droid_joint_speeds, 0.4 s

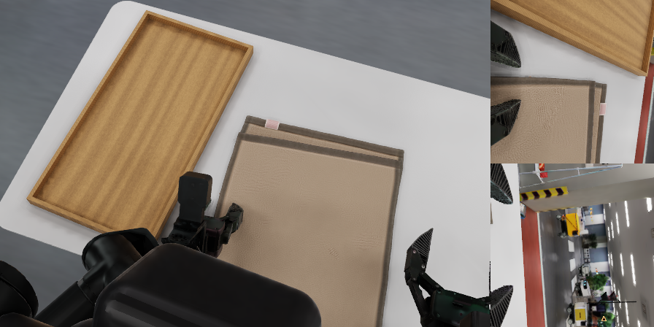R joints 34 -2 -8 -128 -13 2 10, 427 -264 199, 100 7 -4, 7 -99 -10, 94. L joints 12 20 -21 -122 45 39 47, 411 138 12, 73 2 -69, 11 -99 8, 43. Camera -5 -60 1087, 43 15 -89, 34 -94 0

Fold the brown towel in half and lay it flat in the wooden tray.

[0.00, 0.00, 0.00, 0.00, 0.00, 0.00, 0.00, 0.00, -0.01, 0.00, 0.00, 0.01, 0.00, -0.01, -0.01, 1.00]
